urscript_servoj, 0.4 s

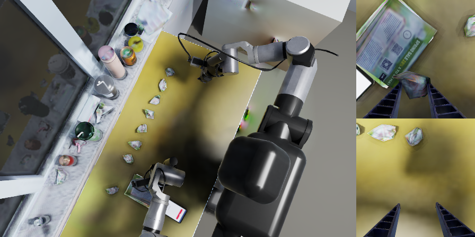R joints -1 -86 20 -110 -66 42 -70, 345 -422 111, 43 6 -90, 15 -99 0, 57. L joints -60 43 -75 -108 43 89 -32, 342 149 62, 27 22 -94, 63 -77 0, 41. Camera 253 53 1429, 7 -16 -98, -91 -41 0
servoj([-0.0159, -1.4979, 0.3437, -1.9237, -1.1594, 0.7415, -1.2210]) # right
rq_move(113) # right
servoj([-1.0517, 0.7554, -1.3052, -1.8930, 0.7586, 1.5573, -0.5650]) # left
rq_move(154) # left

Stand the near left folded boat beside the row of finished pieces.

servoj([-1.0968, 0.7763, -1.2770, -1.7200, 0.8190, 1.4433, -0.3727]) # left
rq_move(156) # left
